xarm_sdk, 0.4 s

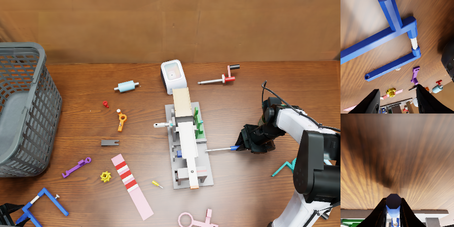R 329 -216 32, -4 45 -89, -100 -8 0, 14. L 105 494 92, 45 -26 -85, 81 52 27, 40. Camera 20 36 866, 48 0 -88, -2 -100 -1
right.set_servo_cartesian([328.9, -215.7, 31.9, -179.9, 27.1, -85.5])
right.set_gripper_position(125)
left.set_servo_cartesian([104.6, 493.9, 91.6, 162.5, 26.6, 114.8])
left.set_gripper_position(348)

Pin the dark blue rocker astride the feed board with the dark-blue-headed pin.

right.set_servo_cartesian([328.9, -215.7, 32.0, -179.9, 27.1, -85.4])
right.set_gripper_position(0)
left.set_servo_cartesian([83.7, 538.7, 75.0, 174.4, 24.8, 131.5])
left.set_gripper_position(345)
